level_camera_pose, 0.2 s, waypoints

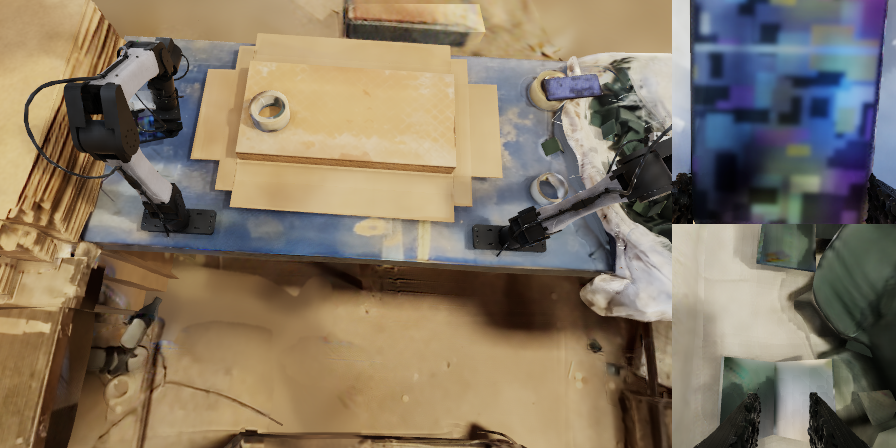R 840 969 472, 4 79 62, 100 0 -6, 26. L -457 938 575, -28 96 -10, -26 2 97, 80. Camera 996, 1 96 29, 100 -1 0
R710742368504579562600500494026 L386734394472596490474502597080

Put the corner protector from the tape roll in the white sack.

R710740368504579562600500494026 L388733393472596491478502598039
